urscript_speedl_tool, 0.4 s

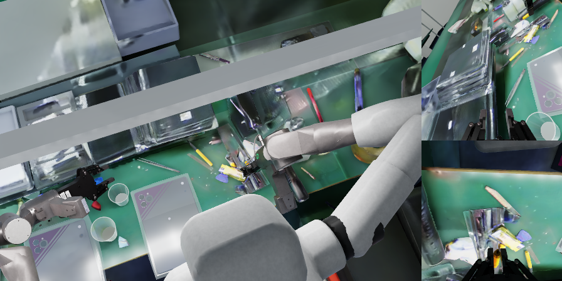R 112 1263 463, -19 97 16, -91 -12 -40, 10. L -273 1177 422, 73 34 59, 30 61 -73, 29. Camera 1329, 0 92 40, 100 0 0

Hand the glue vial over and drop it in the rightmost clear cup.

speedl(in_tool([-0.089, 0.173, -0.056, -0.83, -0.06, -0.52]), a=5) # right
rq_move(255) # right
speedl(in_tool([0.123, -0.016, 0.148, -0.46, 0.24, 0.96]), a=5) # left
rq_move(151) # left
